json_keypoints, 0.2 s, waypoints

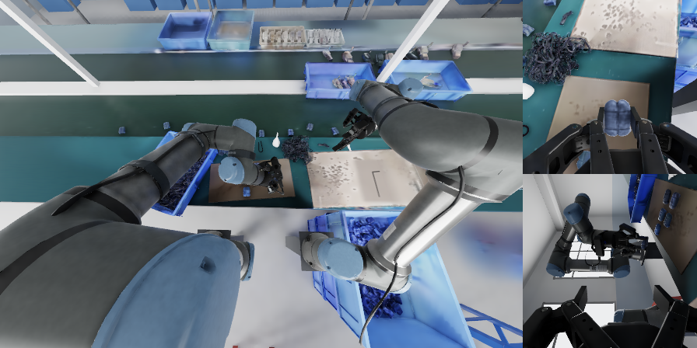R 421 -304 231, -55 83 -1, 0 -1 -100, 87. L 303 -52 121, 22 -50 -83, -96 -26 -10, 35. Camera 71 1 759, 37 3 -93, 2 -100 -2
{"right": {"points": [487.6, -403.9, 231.3, 421.0, -303.7, 284.2, 421.1, -304.3, 177.2]}, "left": {"points": [276.4, 8.4, 220.7, 277.0, -59.2, 117.8, 329.5, -45.1, 123.4]}}

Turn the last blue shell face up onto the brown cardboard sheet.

{"right": {"points": [489.8, -407.9, 229.3, 423.2, -307.9, 282.8, 423.0, -308.4, 175.2]}, "left": {"points": [276.5, 12.7, 216.9, 289.7, -43.5, 111.3, 309.4, -38.8, 113.2]}}
